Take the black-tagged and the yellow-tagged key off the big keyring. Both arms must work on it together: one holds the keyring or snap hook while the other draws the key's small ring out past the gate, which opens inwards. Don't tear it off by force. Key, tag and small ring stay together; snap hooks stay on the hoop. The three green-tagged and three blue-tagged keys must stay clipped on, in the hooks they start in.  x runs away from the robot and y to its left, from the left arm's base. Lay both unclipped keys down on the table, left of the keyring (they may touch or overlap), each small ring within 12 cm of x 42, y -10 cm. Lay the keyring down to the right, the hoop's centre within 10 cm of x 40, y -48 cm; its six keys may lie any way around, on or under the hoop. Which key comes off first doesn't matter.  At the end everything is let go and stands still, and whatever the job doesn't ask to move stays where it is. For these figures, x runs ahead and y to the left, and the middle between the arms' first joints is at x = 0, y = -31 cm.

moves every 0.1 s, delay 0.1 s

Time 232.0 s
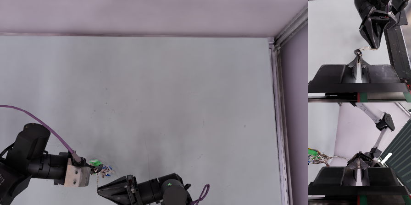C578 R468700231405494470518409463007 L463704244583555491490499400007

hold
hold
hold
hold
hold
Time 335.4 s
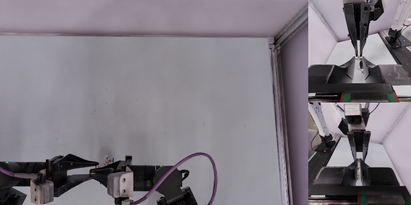C578 R464684246400500506506479598007 L467690244600498500500523403024

hold
hold
hold
hold
hold
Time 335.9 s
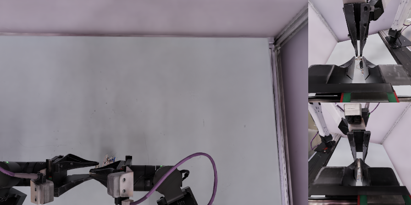C578 R465683246400500506506479598007 L467690244600498500500523403024

hold
hold
hold
hold
hold
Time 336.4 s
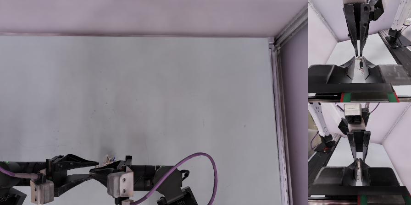C578 R465683246400500506506479598007 L467690244600498500500523403024

hold
hold
hold
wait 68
L500500500500500501514
L500500500500500500507
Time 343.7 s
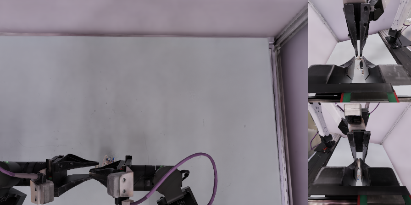C578 R465683246400500506506479598007 L467690244600498500500523403024

L500500500500500500506
R500506499497500498494 L500492500505500498500
R500509499494501497494 L500485498508501497500
R501513499492501496494 L500482499509501497500
R501513499492501496494 L500482499509501497500
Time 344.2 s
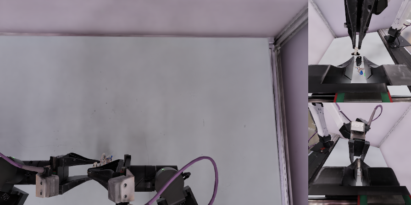C578 R464680246400497505505471596007 L467695245600502501501515401031

R502513500492501497494 L500485500508501497500
R501510499494501497494 L501488500508501497500
R501508500495501498494 L501490500506501497500
R500507499496501498494 L501492500505501498500
R500506500497500499494 L500494500504501498469
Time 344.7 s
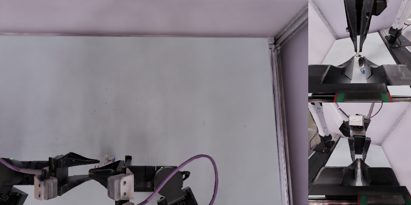C578 R465682246400499505505476597007 L467694245600501501501518402031

R500504500 L500496500503500499469
L500496499502501499477
L500496499502501499477
L500496499502501499477
L500496499
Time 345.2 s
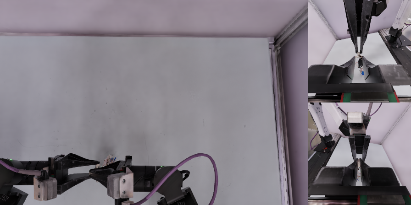C578 R465683246400500506506478597007 L467693245600500501501520402024

L501496499
L500496499
R500502500 L500497499
R500503500 L500498499
R500503500 L500498499
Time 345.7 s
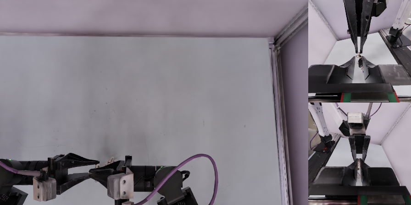C578 R465682246400500506506477597007 L467693245600500501501521402024

R499504499
R499504499
R500504500
R500504500
R500504500
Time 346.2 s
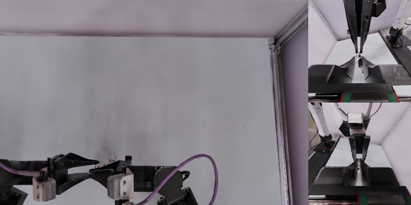C578 R465682246400499506505476597007 L467693245600499501501522402024

R500504500
R500504500
R500504500
R500504500
R500504500
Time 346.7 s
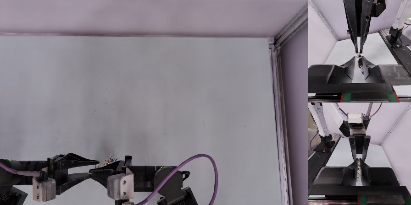C578 R464682246400499505505476597007 L467693245600499501501522402024

R500503500
R500504500
R500503500
R500503500
R500503500
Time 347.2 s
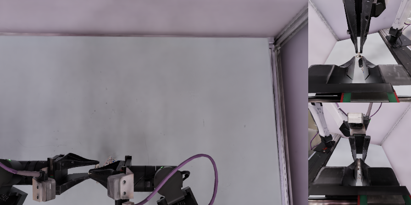C578 R464682246400499505505477597007 L467693245600499500500522402024

R500503500
R500503501
R500503500
R500503501
R500503500
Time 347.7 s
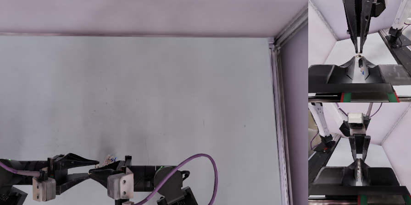C578 R464682246400499505505477597007 L467693245600500500500521402024

R500502501
R500502500
R501502501
R500502501
hold
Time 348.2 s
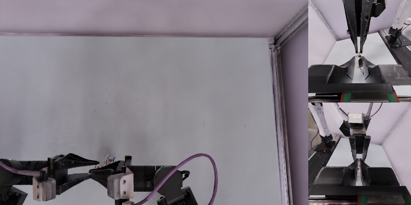C578 R464682246400500505505477597007 L467693245600500500500521402024

hold
hold
hold
hold
hold
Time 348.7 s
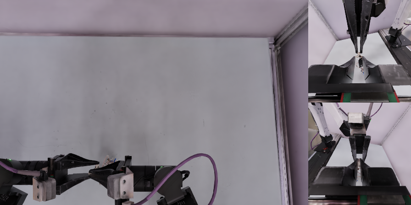C578 R464682246400500505505477597007 L467693245600500500500521402024

hold
hold
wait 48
R500500499500500500518
R501500499500500500518
R501500499500500500516
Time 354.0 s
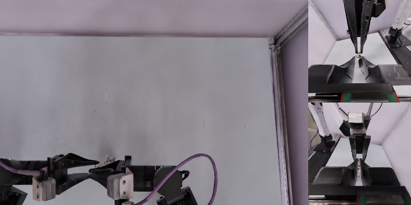C578 R464683246400500506506478597015 L467691245600499500500523403024

R501493496502499501500 L500511498496499502490
R500494494502498501500 L500512498496499502490
R500494494502498501500 L500512498496499502490
R501494495 L500512498496499502490
R509499496502498501527 L500511498496499502490
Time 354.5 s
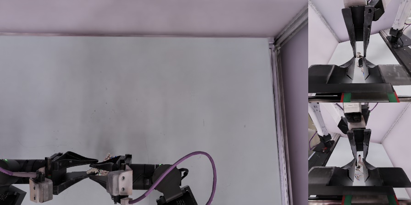C578 R464684247400501507507479598023 L467690246600498500500525403024

R516505497502498501527 L500511498496499502490
R521516500498499501540 L500511497496499502490
R525523508496501502531 L500510495496501502490
R521529508494499502524 L498507498
R514526506495497503507 L496506501
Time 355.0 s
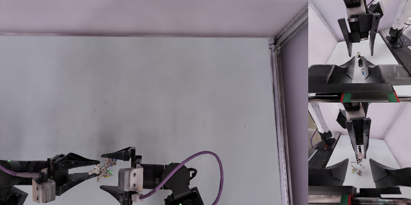C578 R471693247400503509509486599076 L468691245600498500500524403024

R508514504499496503500 L497506501
R505508502500496504500 L498505501
R503503501502496504500 L499504501
R502505501501496504500 L499503501
R502503501501496503500 L499502501
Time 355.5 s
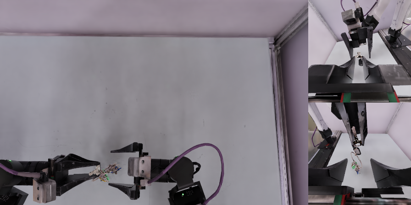C578 R474704249400504509509498600079 L468692245600499499500522402024

R501500501502497503500
R501497501503497503500
R501498501503497503500
R501500501502497503500
R501500501502497503500
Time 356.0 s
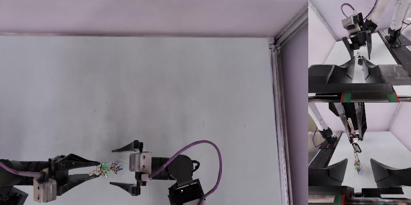C578 R474708250400503509509503600079 L468692244600500499499521402024

R501500501502497503500
R501497501503497503500
R501494500504497502500
R501492500505497502500
R501490499506497502500
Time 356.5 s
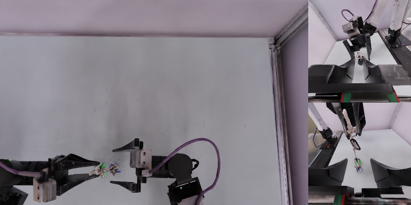C578 R474711250400503508509507599079 L467693245600500500500521402024

R501490499506497502500
R501490499506497502500
R501491500505497502500
R501492501505498502500
R500493501503499501500
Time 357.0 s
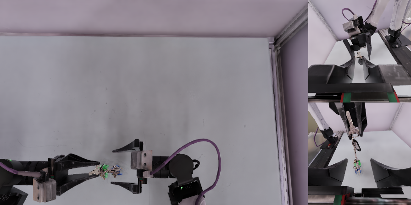C578 R474710250400502506506504600079 L467693245600500500500521402024

R499495502
R499497502
R499498502
R499498502
R499498502
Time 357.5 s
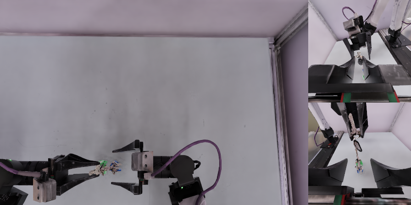C578 R474710250400501505506502600079 L467693245600500500500521402024

R499497502
R499498502
hold
hold
hold
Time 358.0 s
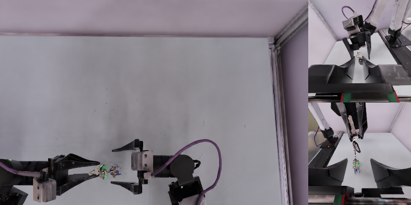C578 R474709250400501505505502600079 L467693245600500500500521402024

hold
hold
hold
hold
hold
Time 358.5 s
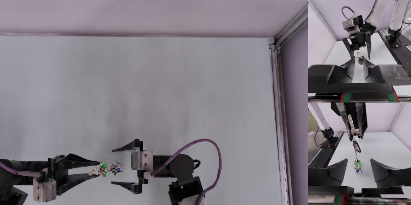C578 R474709250400501505506503600079 L467693245600500500500521402024

hold
hold
hold
hold
hold
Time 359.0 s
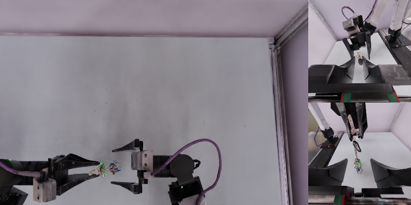C578 R474709250400501505506503600079 L467693245600500500500521402024

hold
hold
hold
hold
hold
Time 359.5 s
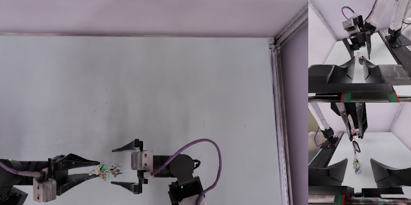C578 R474709250400501505506503600079 L467693245600500500500521402024

hold
hold
hold
hold
hold
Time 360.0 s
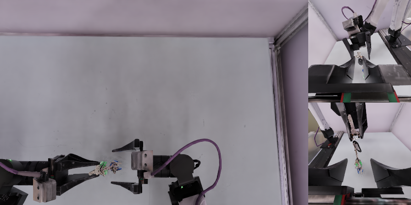C578 R474709250400501505506503600079 L467693245600500500500521402024

hold
hold
hold
hold
hold
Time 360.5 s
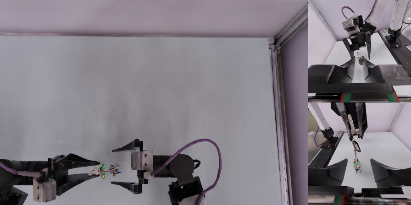C578 R474709250400501505506503600079 L467692245600500500500522402024

hold
hold
hold
hold
hold
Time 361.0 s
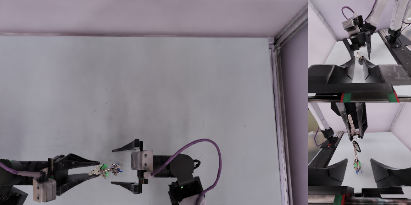C578 R474709250400501505506503600079 L467692245600500500500522402024

hold
hold
hold
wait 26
R499500498500500501476
R498500496500500500476
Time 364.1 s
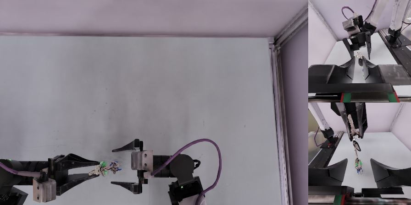C578 R474709250400501505506502600076 L467692245600500500500522402024

R497500494500500500467
R498502494499500500483
R497502493499501500477
R496502492499501500487
R497502492498501500483
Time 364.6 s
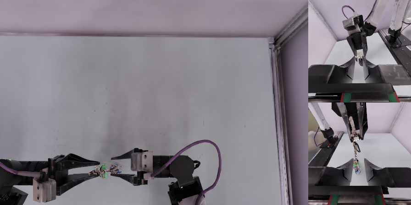C578 R473708250400501505505500600033 L467692245600500500500522402024

R498502492498501500491
R499504493497501499486
R499505492496501499491
R499506493496502499494
R499507494496502499500
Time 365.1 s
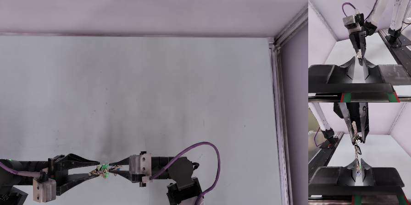C578 R473706249400500504504498600013 L467692245600500500500522402024

R500509494495502499500
R500509494495502499500
R500509494495501499500
R500505496497501499500
R500503498
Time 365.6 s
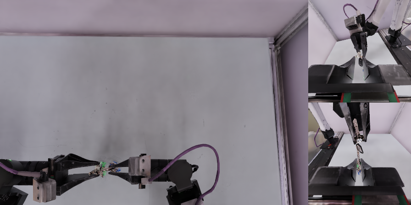C578 R472708248400500506506500600012 L467692245600500500500522402024

hold
hold
hold
hold
hold
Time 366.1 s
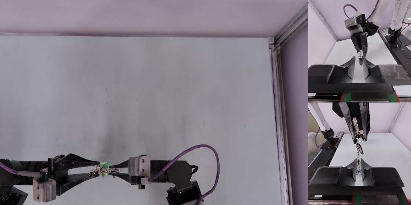C578 R472708247400501507507502600012 L467692245600500500500522402024

hold
hold
hold
hold
hold
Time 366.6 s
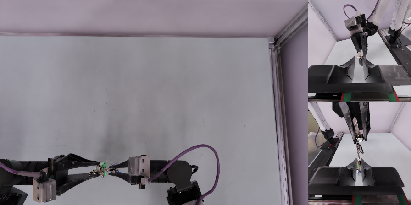C578 R472708247400501507507502600012 L467692245600500500500522402024

hold
hold
hold
hold
hold
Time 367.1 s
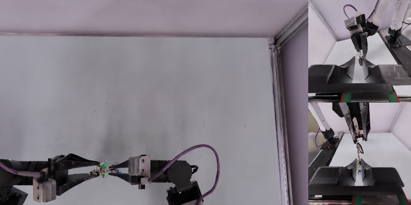C578 R472708247400501507507502600012 L467692245600500500500522402024

hold
hold
hold
hold
hold
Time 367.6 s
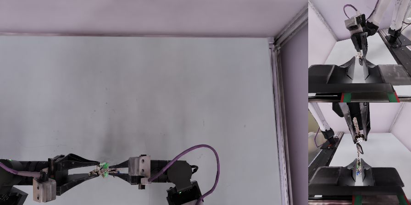C578 R472708247400501507507502600012 L467692245600500500500522402024

hold
hold
hold
hold
hold
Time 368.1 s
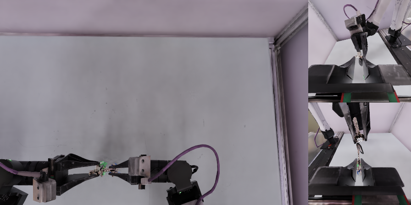C578 R472708247400501507507502600012 L467692245600500500500522402024

hold
hold
hold
hold
hold
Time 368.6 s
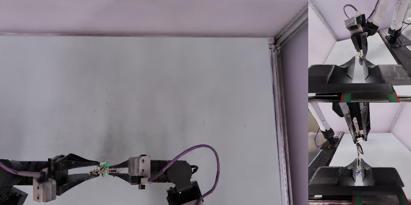C578 R472708247400501507507502600012 L467692245600500500500522402024

hold
hold
hold
hold
hold
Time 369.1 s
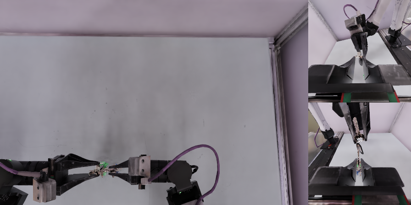C578 R472708247400501507507502600012 L467692245600500500500522402024

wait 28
R498496500500507500500
R496493499500514500500
R495489498500520500500
R495481501502524500500
R495480508503523501500
R496485512501521500500
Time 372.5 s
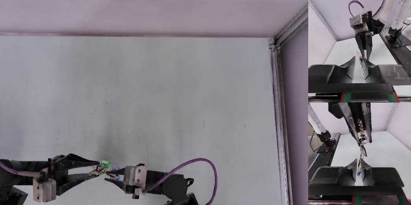C578 R470707244402502520520503598012 L467692245600500500500522402024

R496491514500519500500
R496492513500517500500
R499492510501513500500
R502492508501509500500
R504492507502506501500
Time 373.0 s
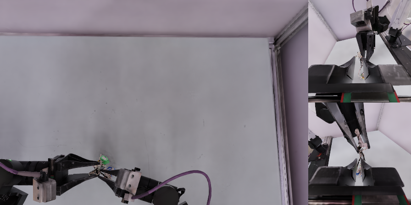C578 R467705246407503535535503593012 L467692245600500500500522402024

R503492505502504501500
R503491504503503501500
R503491503503503501500
R502491502502502501500
R502493502
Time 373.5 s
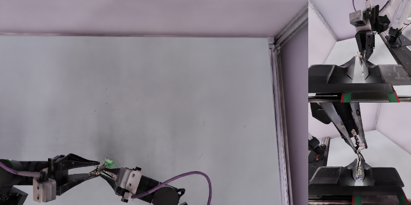C578 R468704247408503539539503592012 L467692245600500500500522402024

R501497501
hold
hold
hold
hold
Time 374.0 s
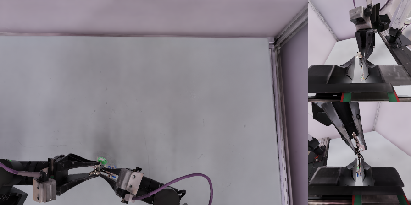C578 R468703247408502539539502592012 L467692245600500500500522402024

hold
hold
hold
hold
hold
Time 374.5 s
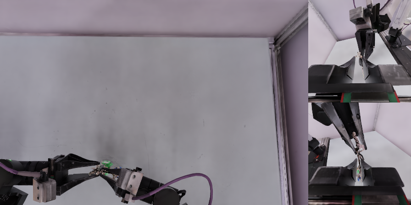C578 R468703247408502539539502592012 L467692245600500500500522402024

hold
hold
hold
hold
hold
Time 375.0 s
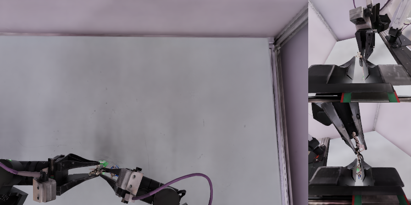C578 R468703247408502539539502592012 L467692245600500500500522402024

hold
hold
hold
hold
hold
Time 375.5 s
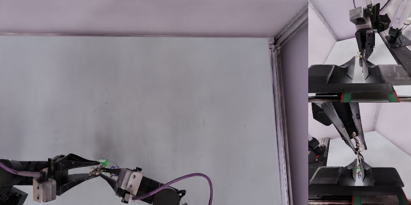C578 R468703247408502539539502592012 L467692245600500500500522402024

hold
hold
hold
hold
hold
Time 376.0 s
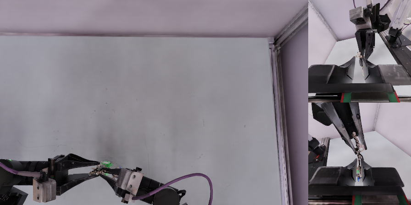C578 R468703247408502539539502592012 L467692245600500500500522402024

hold
hold
hold
hold
hold
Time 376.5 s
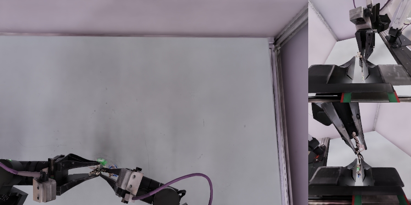C578 R468703247408502539539502592012 L467692245600500500500522402024

hold
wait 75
R500500501500508500505
R500500501501516500505
R501500501500524500500
R504501499500528500500
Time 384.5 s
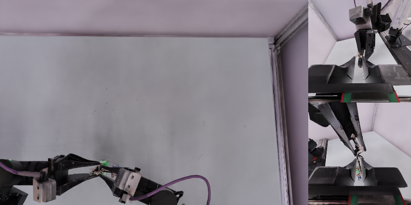C578 R467703248410502543543502590016 L467692245600500500500522402024

R510505502499532499500
R512508505498533499500
R513510505498533498500
R514510504498533498500
R515510503498525498500
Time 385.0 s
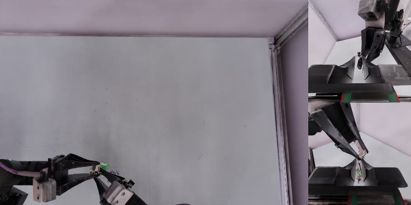C578 R465701247430500571571500570017 L467692245600500500500522402024

R516510502498517498500
R515510502498510498500
R512510500498506498500
R509509497499503499500
R508509496499502499500
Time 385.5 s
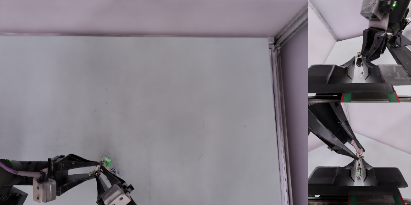C578 R467701248442501581581500558017 L467692244600500499499522402024

R506508496
R504503497
hold
hold
hold
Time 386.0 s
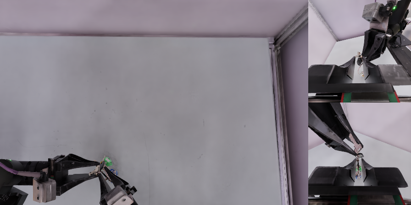C578 R469703247443503582582499557017 L467692244600500499499522402024

hold
hold
hold
hold
hold
